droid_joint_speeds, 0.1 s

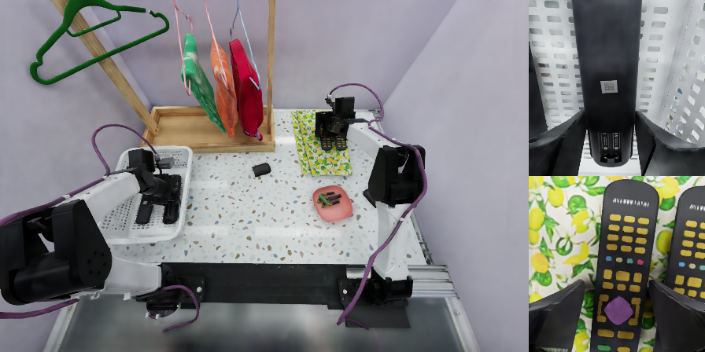R joints 6 142 114 -14 1 -2, 624 -239 34, 73 7 -68, 12 -99 2, 65. L joints 14 93 50 -30 2 8, 283 375 21, 28 4 -96, 10 -99 -1, 51. Camera 29 26 703, 47 0 -88, 1 -100 0

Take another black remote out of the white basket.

[0.03, -0.19, 0.06, -0.29, 0.12, 0.18, 0.23, -0.03, -0.21, 0.41, -0.72, -0.05, -0.21, 0.90]
